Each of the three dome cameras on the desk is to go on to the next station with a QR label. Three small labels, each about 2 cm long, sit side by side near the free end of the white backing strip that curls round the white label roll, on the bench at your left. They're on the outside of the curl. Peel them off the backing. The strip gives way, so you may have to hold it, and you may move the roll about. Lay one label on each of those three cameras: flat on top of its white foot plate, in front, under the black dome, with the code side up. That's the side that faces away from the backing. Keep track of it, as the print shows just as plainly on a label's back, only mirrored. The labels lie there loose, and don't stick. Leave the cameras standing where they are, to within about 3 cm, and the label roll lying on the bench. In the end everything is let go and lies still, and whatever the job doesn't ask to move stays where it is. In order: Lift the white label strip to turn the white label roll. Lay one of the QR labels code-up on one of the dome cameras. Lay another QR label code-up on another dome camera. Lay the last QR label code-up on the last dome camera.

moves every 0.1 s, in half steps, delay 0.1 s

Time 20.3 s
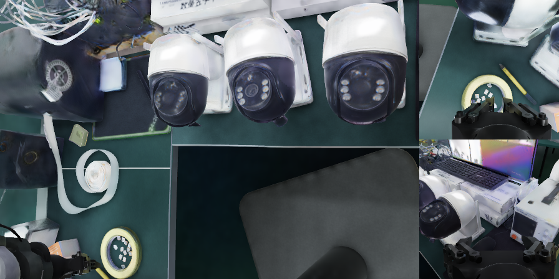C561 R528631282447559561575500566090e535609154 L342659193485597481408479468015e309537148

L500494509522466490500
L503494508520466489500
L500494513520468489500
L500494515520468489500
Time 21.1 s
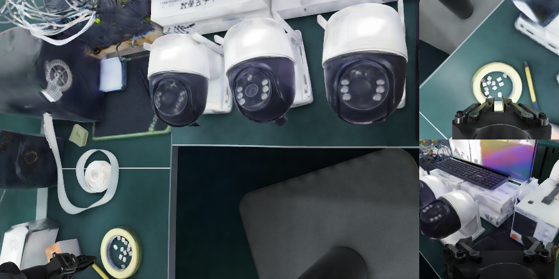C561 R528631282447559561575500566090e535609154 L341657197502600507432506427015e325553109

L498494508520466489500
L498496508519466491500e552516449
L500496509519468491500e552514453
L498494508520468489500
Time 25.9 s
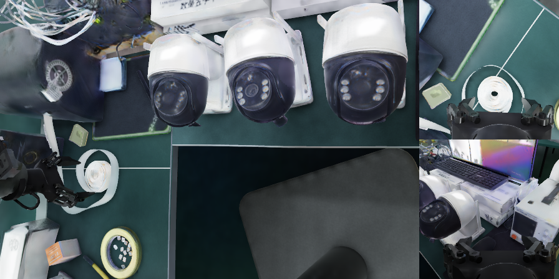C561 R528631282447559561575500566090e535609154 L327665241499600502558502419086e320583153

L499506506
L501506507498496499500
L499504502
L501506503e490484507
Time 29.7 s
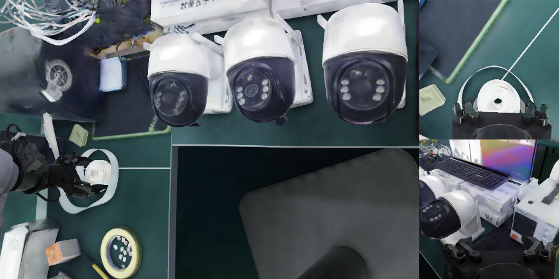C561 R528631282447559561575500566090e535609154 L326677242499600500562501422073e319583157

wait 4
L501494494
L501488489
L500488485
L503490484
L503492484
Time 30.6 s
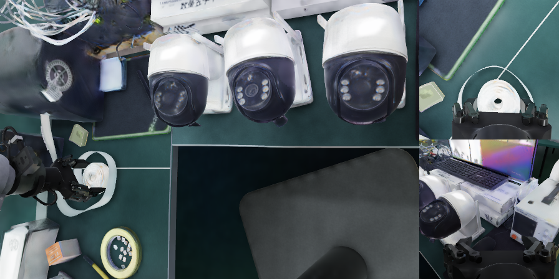C561 R528631282447559561575500566090e535609154 L326676240499600500562501422073e319582156

L502494486
L500494487
L500494487
L499494488
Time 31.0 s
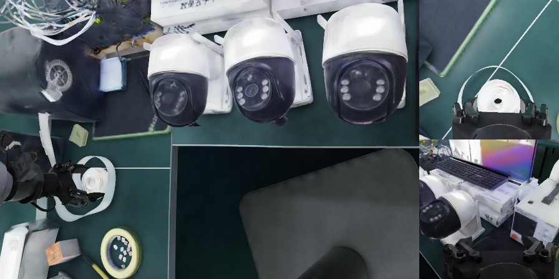C561 R528631282447559561575500566090e535609154 L326674238500600500562501422073e318581153

L501496489
L501496489
L501496489
L498496490
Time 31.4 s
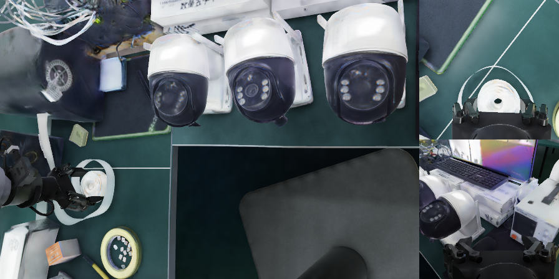C561 R528631282447559561575500566090e535609154 L327674236500600500562501422073e319581150

L498496490
L501496489
L501496489
L501496489
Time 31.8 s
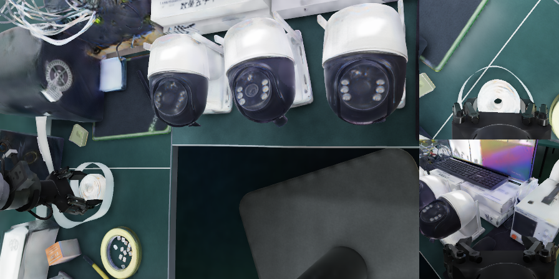C561 R528631282447559561575500566090e535609154 L327673233499600500562501422073e319581148

L500496491
L500496491
L498498495
hold
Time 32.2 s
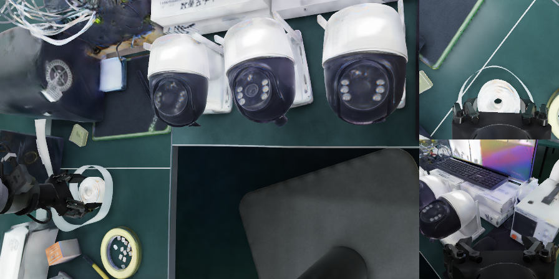C561 R528631282447559561575500566090e535609154 L326673232499600500562501422073e319580147

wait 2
L502498490500504500490
L503496484500508500490
L504494478500516500490
L505494474500522500490
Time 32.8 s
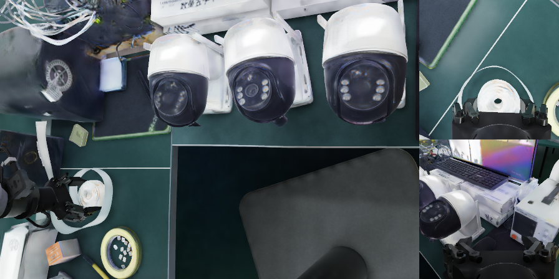C561 R528631282447559561575500566090e535609154 L327672230499600500559501419073e318578145

L504494471500522500490
L506494472500528500490
L507494475500536500490
L508496477500538500490
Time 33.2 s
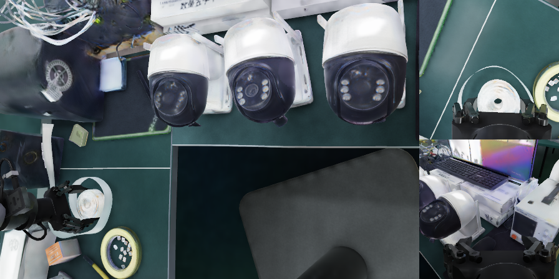C561 R528631282447559561575500566090e535609154 L328671224500600501542501409073e317573141

L507500479500538500490
L507500485500540500490
L507500490499540502490
L505500498499538502490
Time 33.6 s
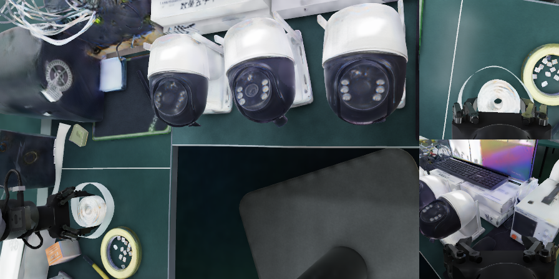C561 R528631282447559561575500566090e535609154 L329670221500600501514501401073e315568139

L505500504500538500490
L500500509500538500490
L499502513500538500490
L499502517500538500490
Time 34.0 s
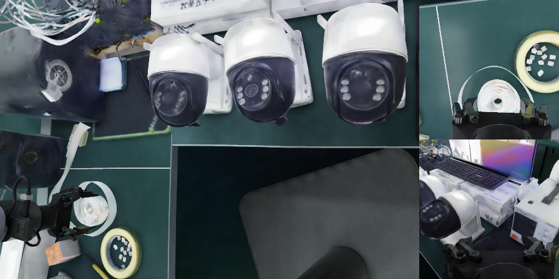C561 R528631282447559561575500566090e535609154 L329671222500600501482501402073e315568140

L499502517500538500490
L498502519500538500490
L498502519500536500490
L500502520500536500490
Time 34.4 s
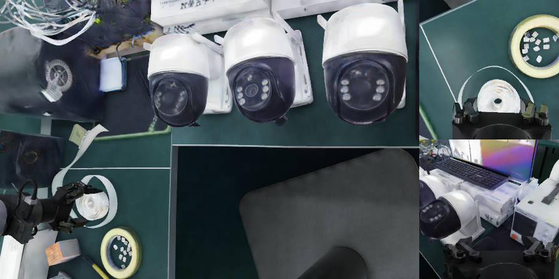C561 R528631282447559561575500566090e535609154 L329671225500600501458501409073e315569141

L498504519500538500490
L499504517500538500490
L499504513500538500490
L499504513500538500490
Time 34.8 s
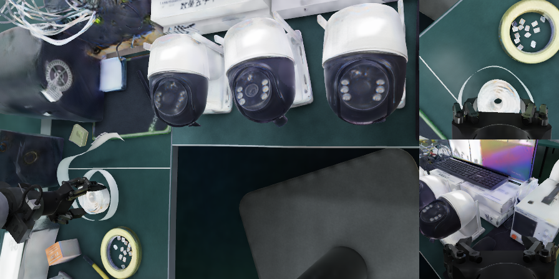C561 R528631282447559561575500566090e535609154 L329672229500600500431501427073e315571144

L499504511500538500490
L499504513500538500490e494490513
L499504511500536500490e490480517
L494502508499536502490
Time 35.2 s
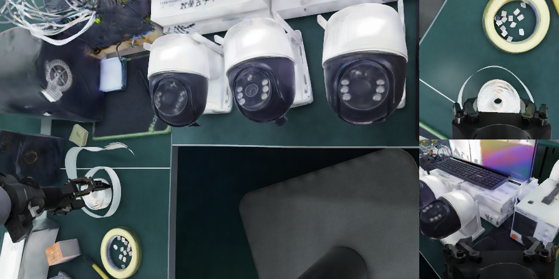C561 R528631282447559561575500566090e535609154 L329672231501600501415501447073e314569147

L494504508499538502490
L490502508499540502490
L489502506499542502490e480404568
L487502505498544504490e487412567
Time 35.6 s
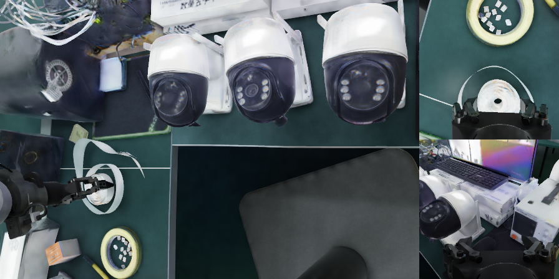C561 R528631282447559561575500566090e535609154 L330673234502600501405502470073e310556156

L487502505498544504490e493426563
L487502505498538504490
L489502506499534502490
L495502502498522499490e502472529
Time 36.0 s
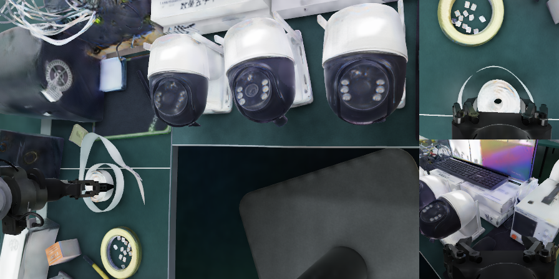C561 R528631282447559561575500566090e535609154 L329674235501600501400501500073e308543167

L494502504499522502490e504472530
L494502508499530502490
L497502507499522502490
L493502506499520502490
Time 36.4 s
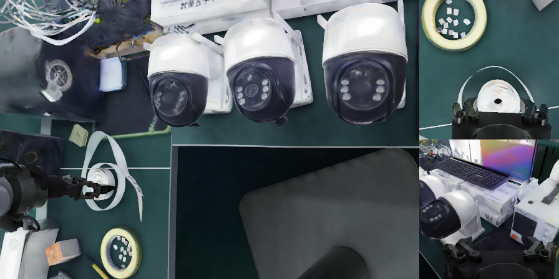C561 R528631282447559561575500566090e535609154 L329675237501600500402501519073e309539172

L496506505500524500490e508470539
L495506506500522500490e510464546
L490506502499518502490
L493508501499512502490
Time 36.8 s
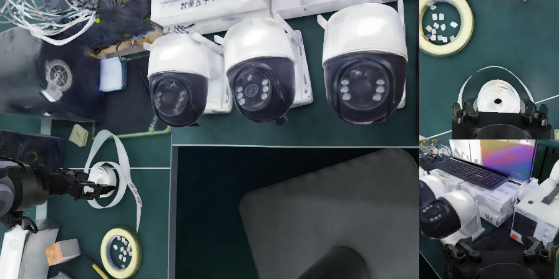C561 R528631282447559561575500566090e535609154 L329676238501600500406501534073e310535179

L496506500499508502490e511478534
L497506501e512474536
L492504498
L494502499
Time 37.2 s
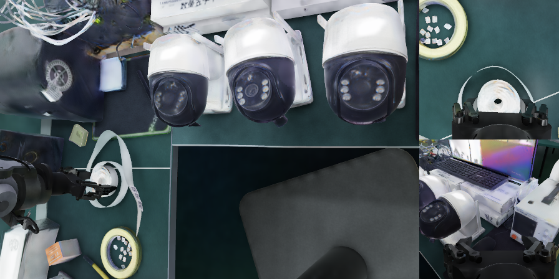C561 R528631282447559561575500566090e535609154 L329677238501600500408501539073e312532184

L496500500e503492508
L496500500e503492508
L496500500
L496500500
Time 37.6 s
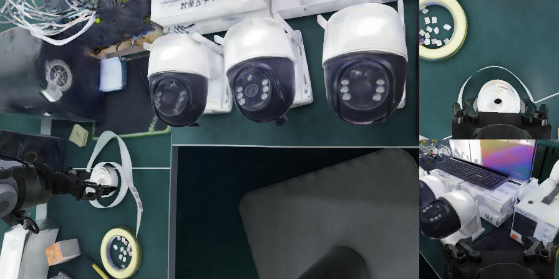C561 R528631282447559561575500566090e535609154 L329677238501600500408501539073e313531185

L496500500
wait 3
L497500501500502500514
L498500499500502500514
L500500500500500500511
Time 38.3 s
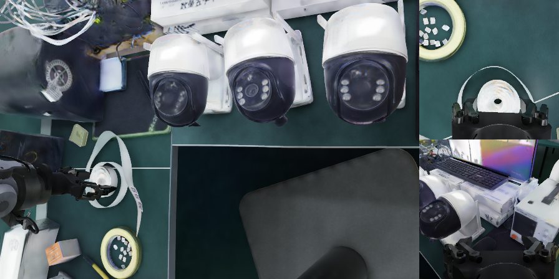C561 R528631282447559561575500566090e535609154 L328677238500600500408500539082e313531186

L506498501
L506498501
L504500500
hold
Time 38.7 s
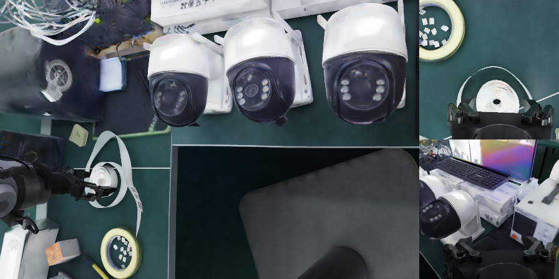C561 R528631282447559561575500566090e535609154 L328677238500600500408500539085e313530185

L503488499
L503476499
L500480500
L501482498e510468516
L502478495500496500500e513458519
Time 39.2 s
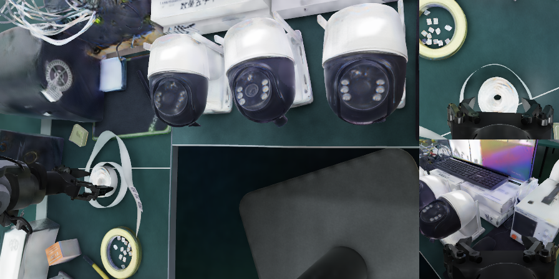C561 R528631282447559561575500566090e535609154 L329674238501600500408501539085e313528184

L501472498
L502472495499496502500
L504472495
L503482497e515466520
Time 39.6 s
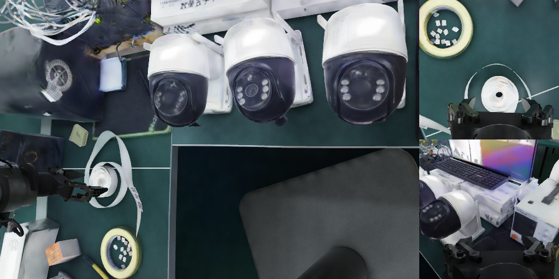C561 R528631282447559561575500566090e535609154 L330667238500600500407500537085e314521186

L504484495500494500500e519462526
L505478494499492502500
L510476493500490500500
L513474495500490500500e514468508
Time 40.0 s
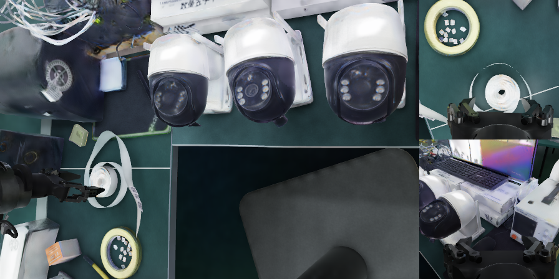C561 R528631282447559561575500566090e535609154 L331664238501600500405500532085e316515187

L512474497500490500500e518462517
L510474498499492502500
L504486495499494502500
L507484494500494500500e516472514
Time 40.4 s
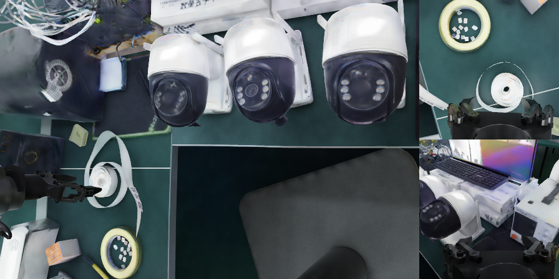C561 R528631282447559561575500566090e535609154 L334659237501600501403500525085e319509188

L510478493500490500500e521464516
L509476495499492502500
L504488495
L499498497
